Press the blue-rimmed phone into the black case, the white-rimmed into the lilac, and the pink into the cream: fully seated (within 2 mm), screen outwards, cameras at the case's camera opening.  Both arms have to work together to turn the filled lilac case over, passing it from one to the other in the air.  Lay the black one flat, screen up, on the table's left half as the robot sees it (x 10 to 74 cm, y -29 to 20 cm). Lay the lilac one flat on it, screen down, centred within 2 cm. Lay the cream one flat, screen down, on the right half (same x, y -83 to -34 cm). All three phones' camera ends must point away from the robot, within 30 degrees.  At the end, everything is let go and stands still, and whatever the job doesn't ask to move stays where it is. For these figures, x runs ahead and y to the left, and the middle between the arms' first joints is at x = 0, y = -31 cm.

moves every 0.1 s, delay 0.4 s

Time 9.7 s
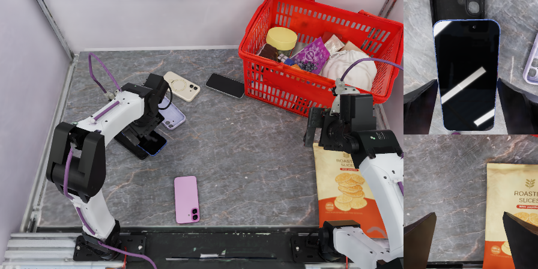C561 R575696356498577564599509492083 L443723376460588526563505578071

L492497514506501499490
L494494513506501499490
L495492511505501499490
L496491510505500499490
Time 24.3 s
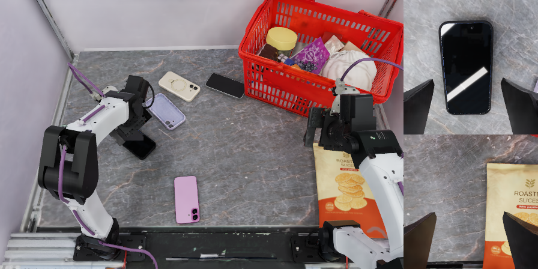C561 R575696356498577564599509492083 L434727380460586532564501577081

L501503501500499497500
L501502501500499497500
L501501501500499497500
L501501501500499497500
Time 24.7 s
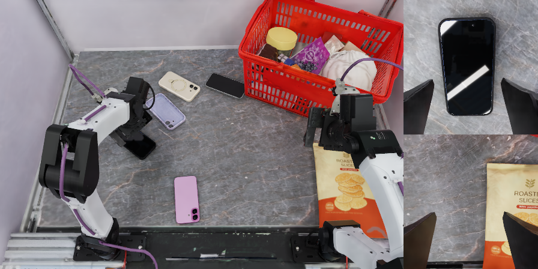C561 R575696356498577564599509492083 L434729380460586531564502576081

hold
hold
hold
hold
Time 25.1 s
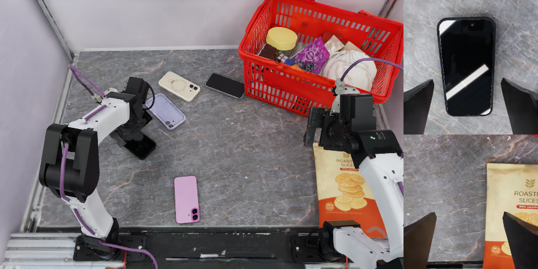C561 R575696356498577564599509492083 L434729380462587531564501577081

hold
hold
L499502501
L499504501
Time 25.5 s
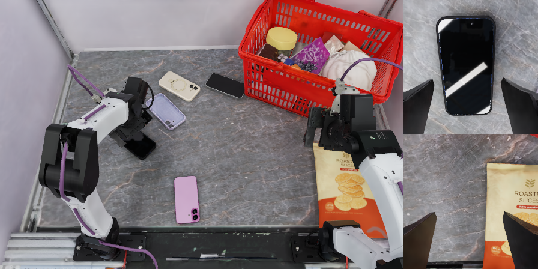C561 R575696356498577564599509492083 L434729380463588531564500577081

L499506501
L499508500
L499510499
L499510498
L499509499
L499508499
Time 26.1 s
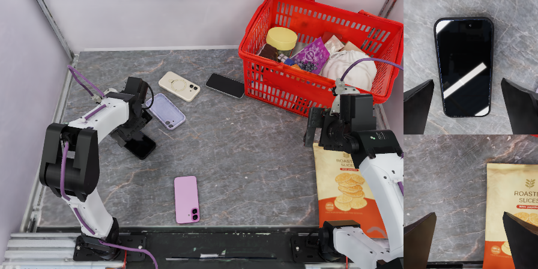C561 R575696356498577564599509492083 L434730381463587531564500577081

L500506499
L499504499
L499503498
L499502498
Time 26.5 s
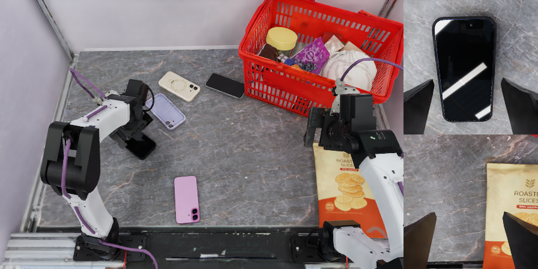C561 R575696356498577564599509492083 L434733381463588531564500577081

L499502498
L499502498
L499501498
hold
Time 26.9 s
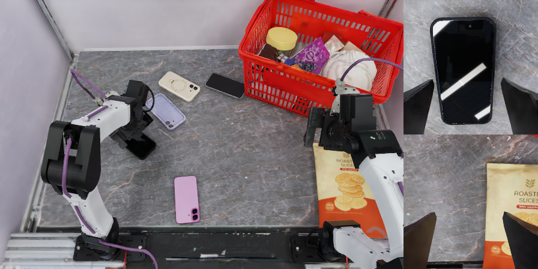C561 R575696356498577564599509492083 L434733381463587531564499577081

hold
hold
hold
L501502499
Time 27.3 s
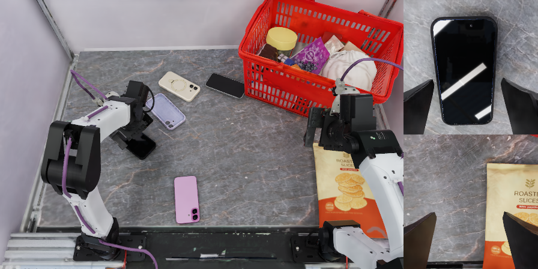C561 R575696356498577564599509492083 L434734380463588531564500577081

L502504499
L502506499
L502507500
L502507501
L502507502
L503505502
L503503502
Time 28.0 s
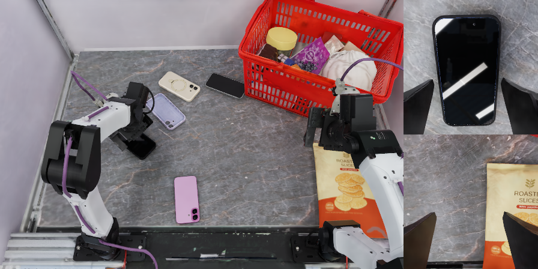C561 R575696356498577564599509492083 L434735380463588530564501577081

L502501502
L502500502
L502500501
L502500501
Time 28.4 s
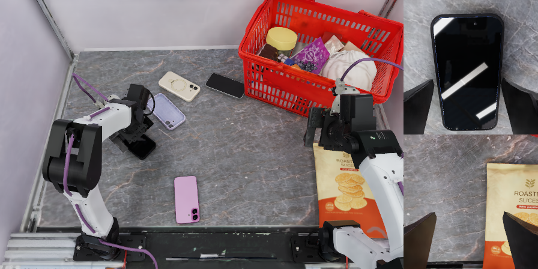C561 R575696356498577564599509492083 L434737379463588530564501577081

L502500501
hold
hold
hold
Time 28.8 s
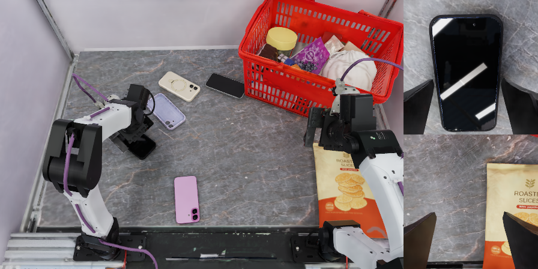C561 R575696356498577564599509492083 L434737380463588531564500577081

hold
hold
L500499500500501500476
L500499501500501500476
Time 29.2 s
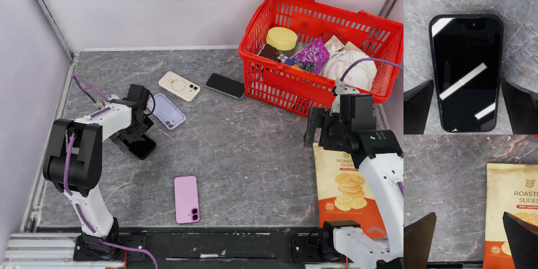C561 R575696356498577564599509492083 L434737380463588530563500577081

L500499500500501500482
L500499500500501500483
L500499500500500500483
L500499500500500500483
hold
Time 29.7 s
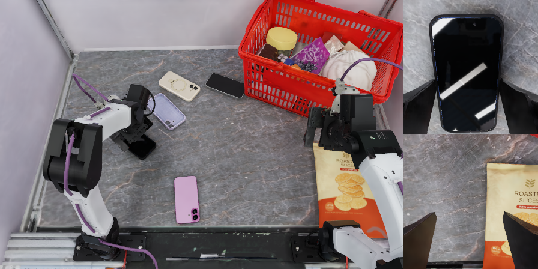C561 R575696356498577564599509492083 L434737380463588530563500577075

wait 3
L500491500
L500483501
L500475500
L500468501
L501458503502503499490
L501450503502506499490
L502460503501521497490
L503474501499535495490
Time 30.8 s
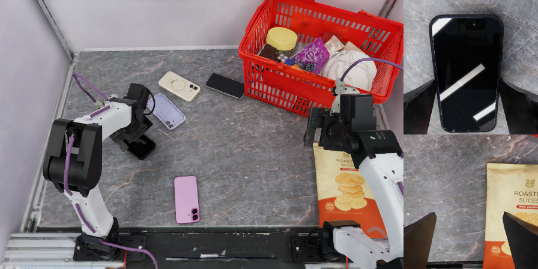C561 R575696356498577564599509492083 L434735379462588528563503577075

L503489499499547496490
L501498500500552498490
L503499504504548499490
L506495510507543500490
